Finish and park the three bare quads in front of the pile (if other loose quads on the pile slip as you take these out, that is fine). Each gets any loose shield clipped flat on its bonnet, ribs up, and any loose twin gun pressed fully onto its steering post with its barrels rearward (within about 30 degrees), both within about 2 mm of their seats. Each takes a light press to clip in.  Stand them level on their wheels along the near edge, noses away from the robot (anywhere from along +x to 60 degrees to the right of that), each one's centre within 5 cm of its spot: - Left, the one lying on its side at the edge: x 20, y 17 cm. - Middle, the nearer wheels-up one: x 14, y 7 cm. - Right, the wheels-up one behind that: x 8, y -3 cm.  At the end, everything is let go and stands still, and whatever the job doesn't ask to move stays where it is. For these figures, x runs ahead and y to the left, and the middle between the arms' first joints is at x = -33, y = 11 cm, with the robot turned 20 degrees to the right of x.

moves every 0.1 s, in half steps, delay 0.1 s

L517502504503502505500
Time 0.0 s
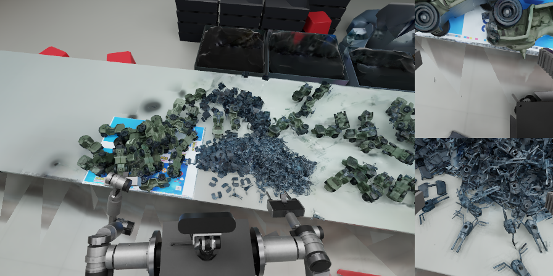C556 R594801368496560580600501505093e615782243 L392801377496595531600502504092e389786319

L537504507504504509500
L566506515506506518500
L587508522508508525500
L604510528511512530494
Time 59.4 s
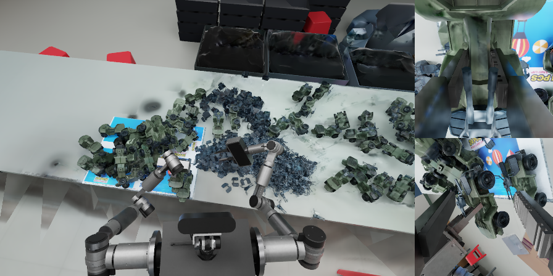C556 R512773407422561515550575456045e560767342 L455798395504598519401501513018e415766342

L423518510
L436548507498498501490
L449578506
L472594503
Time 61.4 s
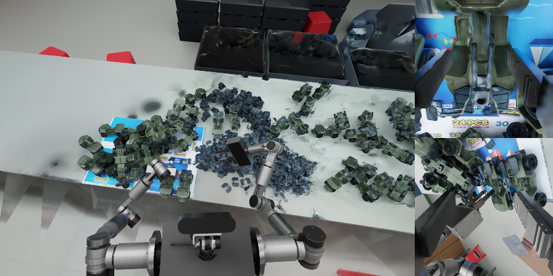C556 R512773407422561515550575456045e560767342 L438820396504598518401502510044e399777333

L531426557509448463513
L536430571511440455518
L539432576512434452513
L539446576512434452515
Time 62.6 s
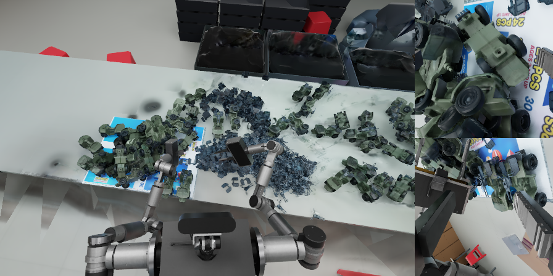C556 R512773407422561515550575456045e560767342 L459805443524561576511576436091e432782320

L538576569511438455500e568462501
L531564564508454467500e531456534
L525556564510466476500
L515542553508482485500
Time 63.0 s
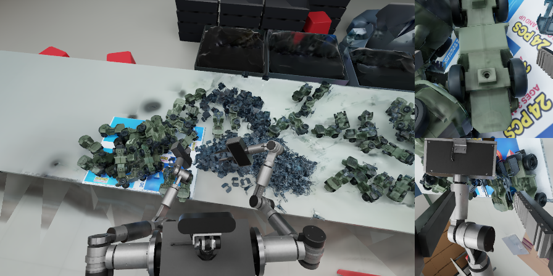C556 R512773407422561515550575456045e560767342 L463821456507551586555570454091e442776320

L509536546503494495500e448464576
L499518529e463478548
L495496511
hold
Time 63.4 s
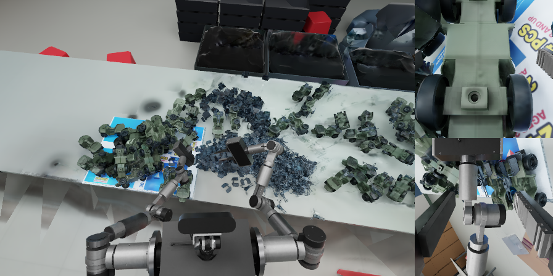C556 R512773407422561515550575456045e560767342 L464827463505549587560568458091e436771331

hold
hold
L501506513500504498500
L500516525501506496500
L496510526
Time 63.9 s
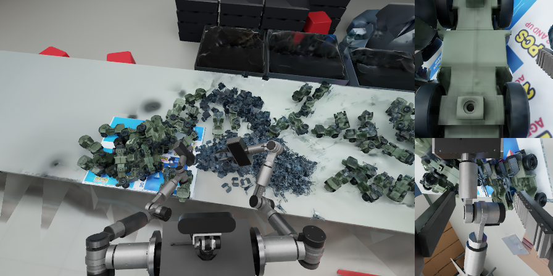C556 R512773407422561515550575456045e560767342 L465828465507549587561567457091e434769334

L497502520500504500500
L497500512
L497496505
L500496502
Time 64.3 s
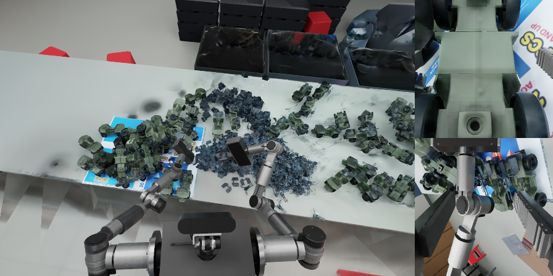C556 R512773407422561515550575456045e560767342 L465829468510549587560566456091e429760343

hold
hold
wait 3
L496502501
L496502501500502498500
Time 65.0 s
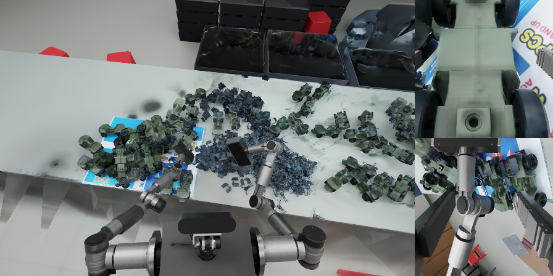C556 R512773407422561515550575456045e560767342 L465830468510549586560566455091e429761343

L498500501e495512495
hold
hold
L500500500500500500460
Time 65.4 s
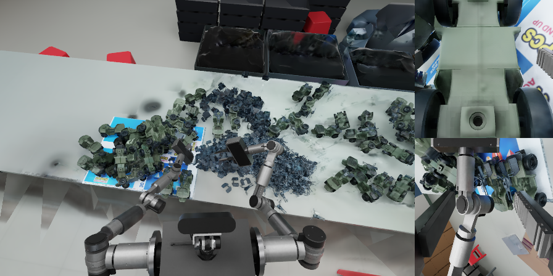C556 R512773407422561515550575456045e560767342 L464829468511549587560566455091e428762342

L500500500500500500460
L500500500500500500460
L500500498500500500460
L500500500500500500460
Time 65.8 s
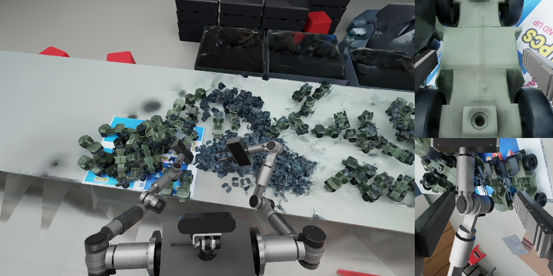C556 R512773407422561515550575456045e560767342 L464829468511549587560566455067e429762342

L500502500500500500460e499494504
R500486500 L514494487497500497490
R500472500 L527488476494500492490
R491472502498500500500 L539488458488502483490e574542426
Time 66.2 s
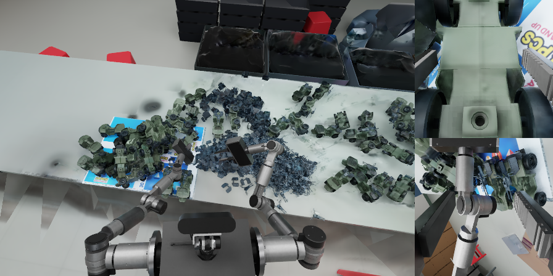C556 R513772407422561515550574456045e559766342 L466828467511550586559566454067e431764339

R483478504 L548486450484508480490e568530433
R476496504 L554468450481516477490e544526449
R474512504 L560448451480522474490e514524468
R485510502 L558432459482530475490e485518494
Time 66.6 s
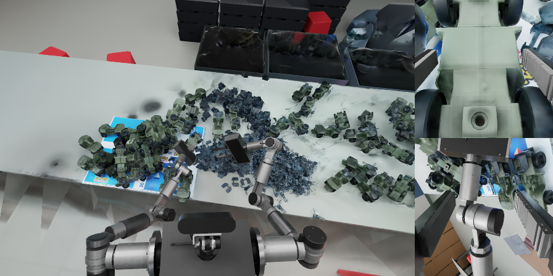C556 R509768408422561515550575456045e558763344 L472824460521556580563555445067e440770329

R498504501 L538426470486530482490
L523432481492522492490
L516438485497518497490
L512450476513522522490e478518497
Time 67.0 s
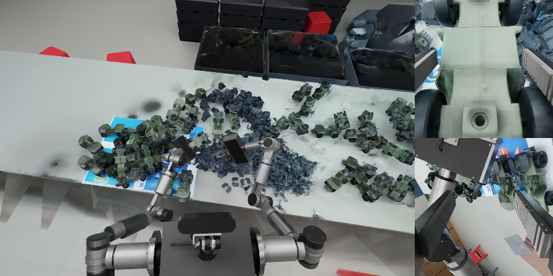C556 R508769408422561515550574455045e558764343 L481810454542560569556543429067e437772330

L508458469530526545490e481536477
Re510506500 L505474464539524557490
Re512506501 L501486461545522561490
L497486462546522563490
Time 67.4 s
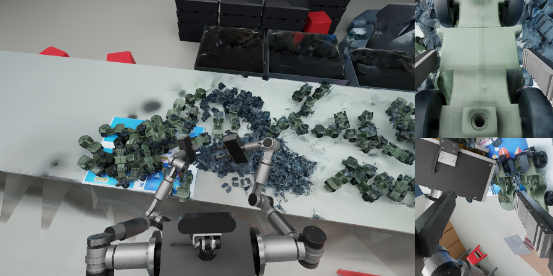C556 R508769408422561515550574456045e558764343 L483800447535556575522573435067e433778325

L500486461546522563490e461546457
L501484461546522563490e449542465
L499484463546522563490
L501480463547524566490
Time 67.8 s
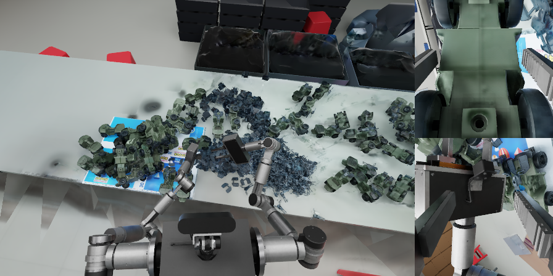C556 R508769408422561515550574456045e559764343 L485796439526542587473590465067e426787316

L499482463548522564490
L499484463548522564490
L501480463548522564490
L501482461546522563490
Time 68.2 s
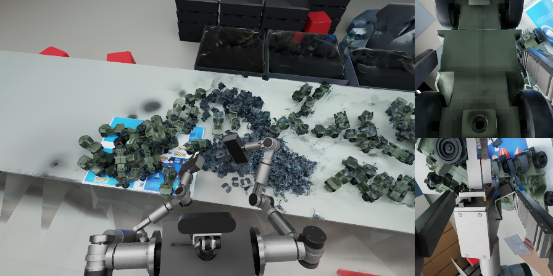C556 R508769408422561515550574456045e559764343 L486792430528522594429571504067e414792311

L501480463546524563490
L501480463547524566490
L503478462549522566490e447504482
L501480463548522564490e450502479
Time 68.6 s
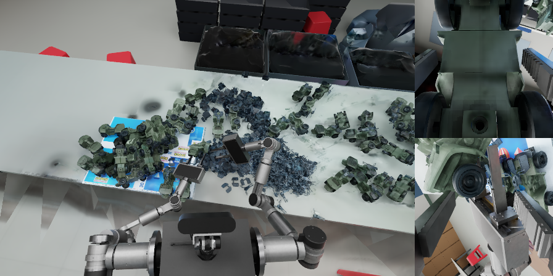C556 R508769408422561515550574456045e559764343 L488787420541502591410514540067e397792311

L501482463547522561490
L503478462548524564490
L505478462548524564490
L504480466544522556490e450484502
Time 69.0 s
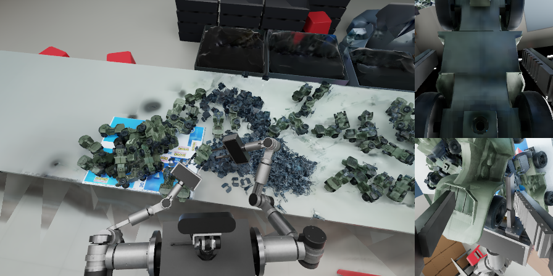C556 R508769408422561515550574456045e559764343 L490784412556496583422464551067e386790311

L501480469542520554490e460488496
Re510506500 L500488477530512538490
Re510506500 L499490487519508523490
L499494496508504510490
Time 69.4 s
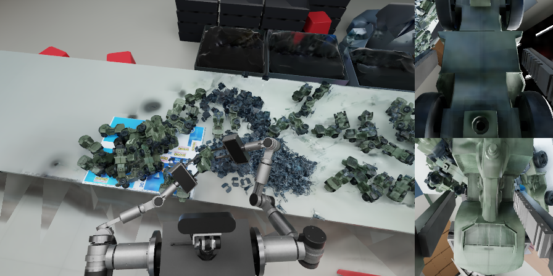C556 R508769408422561515550574456045e560765344 L491781405568497573447428546067e377786312

L498496501e505508489
L498496501e508512485
hold
L499498504
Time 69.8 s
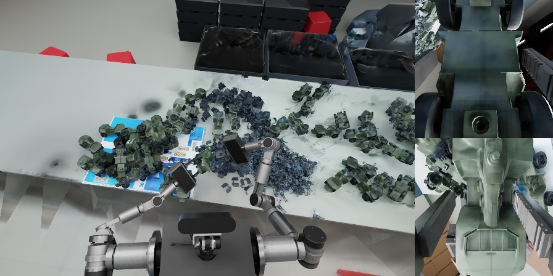C556 R508769408422561515550574456045e560765344 L491781405569498573450426545067e376786312

L497498503
hold
hold
hold
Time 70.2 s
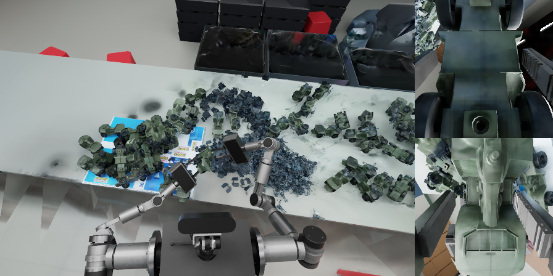C556 R508769408422561515550574456045e560765343 L491781405569497573450426545067e376786312

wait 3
R489508495500502500500
R478518490502504500500
R465530491502502500491
R459536498502502500491
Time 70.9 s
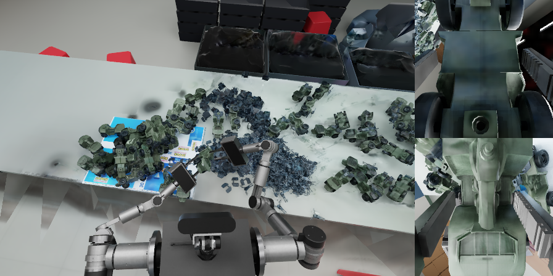C556 R505772407422561516549575455043e558767341 L491780405569497573450426544067e376786312

R467526500502502500491
R479516501500500500494
R491508502
hold
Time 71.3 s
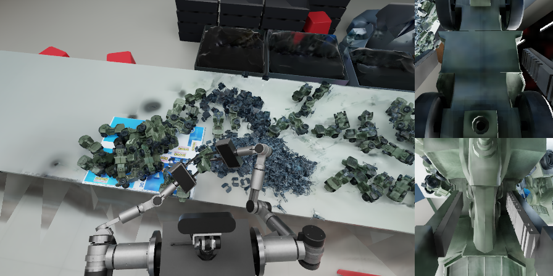C556 R499777407422560518548575455033e556769337 L491780405569497573450426544067e376786312

R500500500500500500467
R500500500500500500467
R500500500500500500477
R500500500500500500482
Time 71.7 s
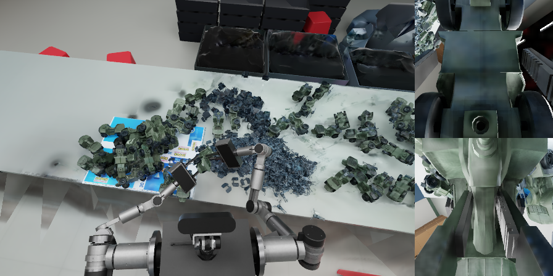C556 R499777407422560518548575455018e556769337 L491781405569497573450426544067e376786312

R500500500500500500482
R500500500500500500482
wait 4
L500500500500500500522
L500500500502500500522
L487500486502500500518e501516465
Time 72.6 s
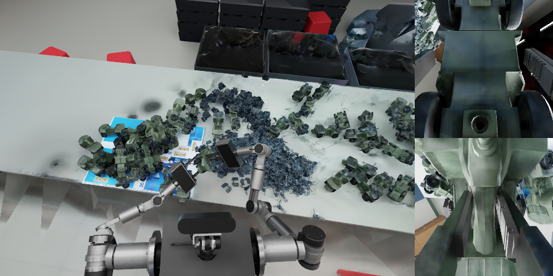C556 R499777407423561518549575455018e556769337 L491780405569497573450426544077e376786311

L474502471e490518448
L454506453
L438504443
L428502457
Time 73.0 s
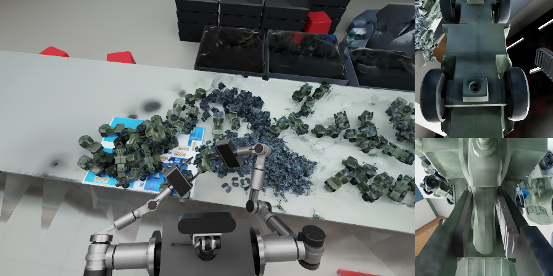C556 R499777407423561518549575455018e556769337 L483780398569496573450426544088e371788302

L423498477e436472459
L425494496e432458485
L431494505
R498514493502498490490 L417486510
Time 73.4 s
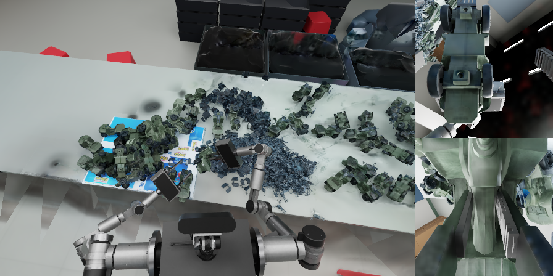C556 R499777407423561518549575455018e555769337 L468779394569497573449426545088e356780296

R495528488505494481490 L402484513
R491552477509490465490 L423490510
R489570468512486452490 L451492506
R489586462514484437490 L475496502
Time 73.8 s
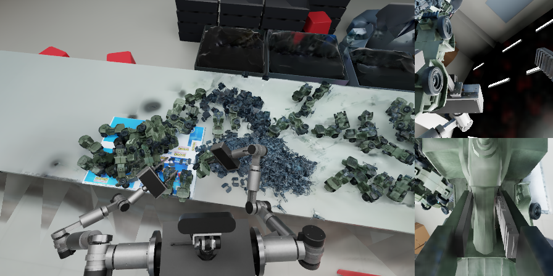C556 R498786404435574517565565462018e554770336 L451776396569497573450426544088e341763300

R487598460516482430490 L494500500
R484598457518480428490 Le503512488
R485598455518480430490 Le505514487
R488594466514484444490
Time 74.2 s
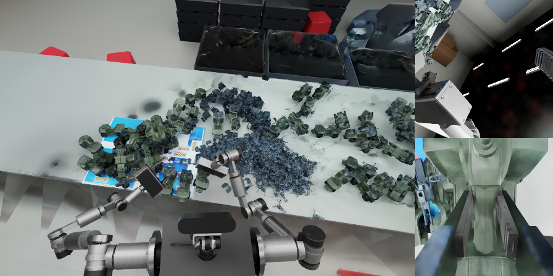C556 R494807394478595520594526479018e548769332 L449775397568496573450425543088e340761300

R490592473512488453490
R496576484506494475490
R497562495502496492490
R500544500
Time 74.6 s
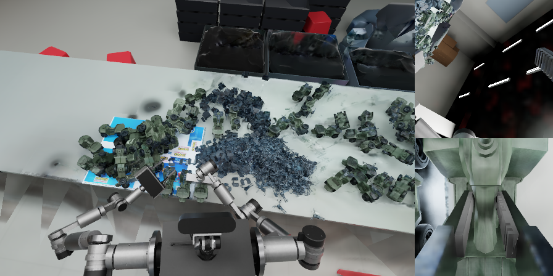C556 R492825389503597526599501488018e542769327 L449776396569497573450425544088e340761299

R500528500
R500514500
hold
hold
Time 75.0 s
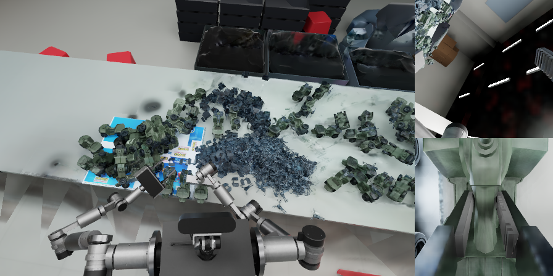C556 R492830389503597526599500488018e542770326 L449776396569497573450425544088e340761299

hold
R502500500500500500526
R502498500500500500526
R500480494500500500520
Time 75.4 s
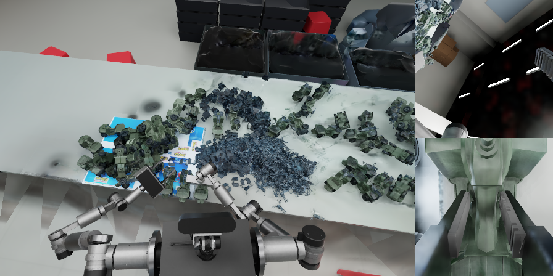C556 R492830389503597526599500488030e542770326 L449776396568497573450425544088e340761299

R499464489500500500507
R507448487500486500500
R517440488500470500500
R537464499500444500514
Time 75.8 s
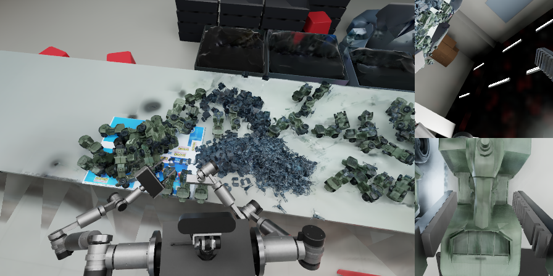C556 R493821387501597526600500496043e544771326 L449776396568497573450425544088e340761299

R550490506500420500514
R558498508500410500515e595540532
R562500509500408500510e599528539
R565506510500406500511
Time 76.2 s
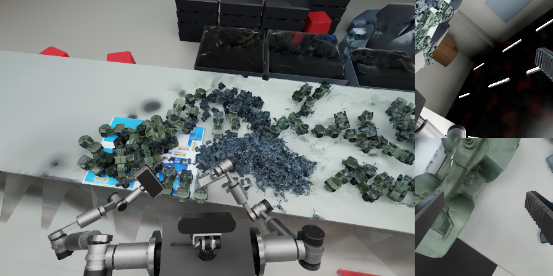C556 R503818388486597522584500554064e559777331 L449776396568497573450425544088e340761299

R567510511500404500507
R567516511500406500506
R565520510500406500500
R565526512500404500500
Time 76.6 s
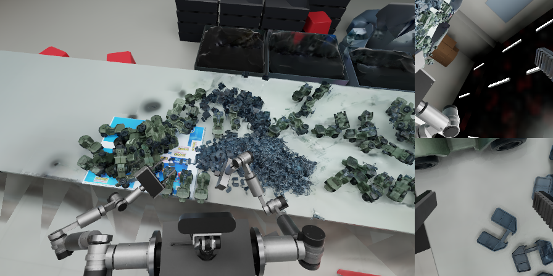C556 R517821390474596507524499597075e577778339 L449776396568497573450425544088e340761299

R565528512500406500500
R560528509498416500500
R552528507498426500500
R531546501500450500500
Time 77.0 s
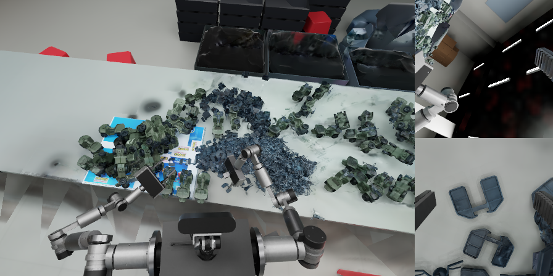C556 R530827391476597489457499590075e587773346 L449776396568497573450425544088e340761299

R509566496500470500500
R498558493500486500500e482518483
R492546492e482518481
R496526493
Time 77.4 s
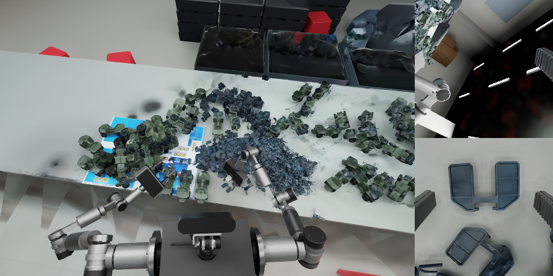C556 R532839391479597485440499580075e587774346 L449776396568497573450425544088e340761299

R499504498
hold
hold
R499510498500494500500
R497522495500490500500
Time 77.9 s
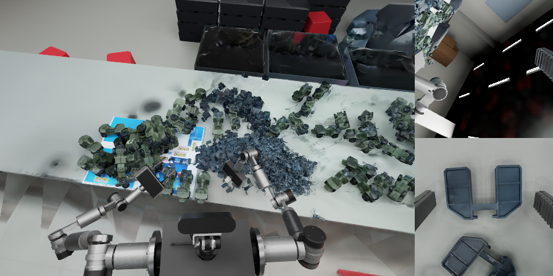C556 R531841391479597485439499579075e586775345 L449776396568497573450425544088e340761299

R497518495500492500500
R497512495
R499506498
hold
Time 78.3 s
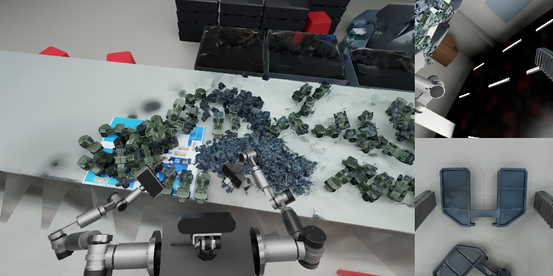C556 R531844390480597484436499577076e585775345 L449776396568497573450425544088e340761299

hold
hold
R500500500500498500460
R500500500500498500460
R498500501500500500460
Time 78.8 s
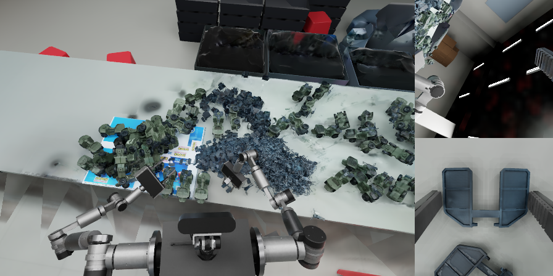C556 R531844390480597484435500576065e585775345 L449776396568497573450425544088e340761299

R498502501500500500460
R500502502500500500460
R500500500500500500460
R500480500
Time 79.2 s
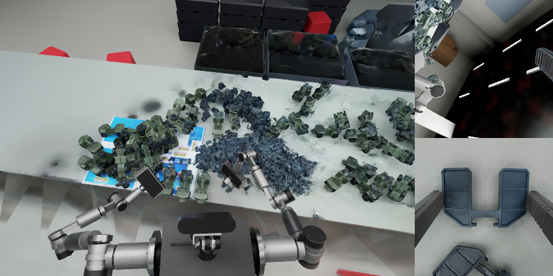C556 R531844390480597483435500576063e585774345 L449776396568497573450425544088e340761299

R500460502
R486444507500524502490
R470434513501548502490
R459436516500572500490
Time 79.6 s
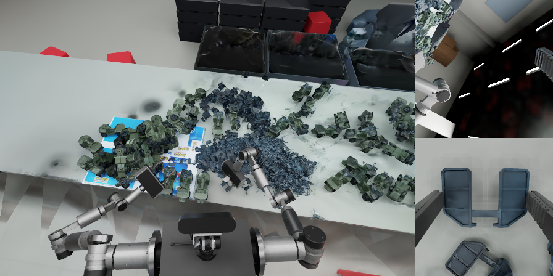C556 R529836390478596486446500584063e584774345 L449776396568497573450425544088e340761299

R450436520500590500490
R445438521500596500490
R445442523500598500490e433504479
R443454523500598500490e420500474
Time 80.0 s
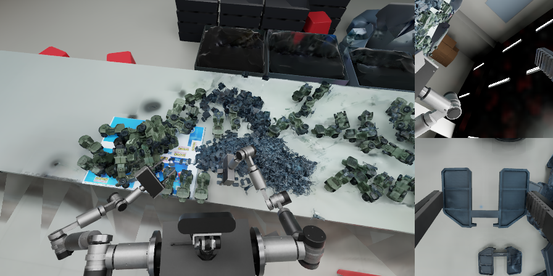C556 R518822396474597503513500599063e577774343 L449776396568497573450425544088e340761299

R444466519500598500490
R441478520502598499490
R443488521502598499490
R447496522500596500490
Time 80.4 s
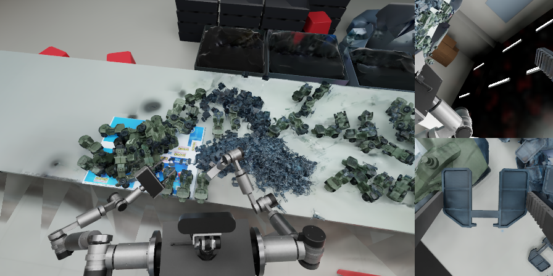C556 R506816400484596521579500562063e560772338 L449776396568497573450425544088e340761299

R446502519500592500490
R457506516500576498490
R466502514500560498490
R477516509500536500490
